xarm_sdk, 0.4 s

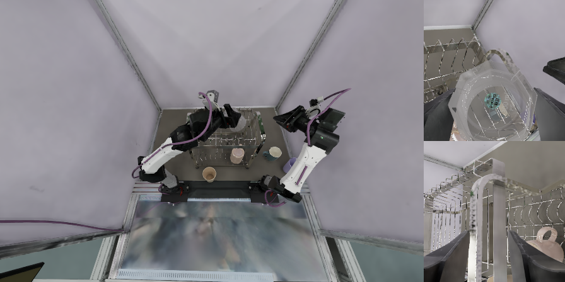R 246 -293 451, 86 39 -34, 1 -66 -75, 39. L 225 -55 518, 80 -60 -7, -49 -71 50, 73. Camera -165 14 960, 50 3 -87, 1 -100 -3
right.set_servo_cartesian([245.7, -293.2, 451.2, -114.0, -34.5, -51.3])
right.set_gripper_position(358)
left.set_servo_cartesian([225.1, -55.5, 518.2, 97.9, -59.4, 46.4])
left.set_gripper_position(673)

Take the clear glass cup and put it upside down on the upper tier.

right.set_servo_cartesian([220.0, -365.1, 323.9, -149.6, -31.8, -34.9])
right.set_gripper_position(425)
left.set_servo_cartesian([246.6, -74.1, 471.3, 164.5, -73.5, -14.9])
left.set_gripper_position(292)
